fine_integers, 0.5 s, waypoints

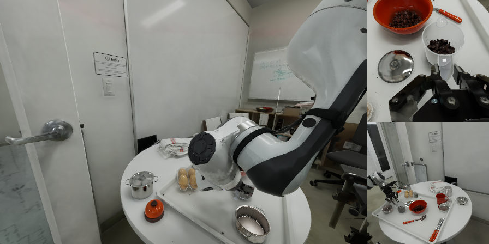R 512 158 80, -9 -71 -70, -99 11 1, 25. Camera 414 609 436, 62 -74 -24, -76 -65 2
51200,15752,7972,16431,-18331,6762,2496

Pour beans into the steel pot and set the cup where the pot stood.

51029,15772,10761,16463,-18411,6773,32
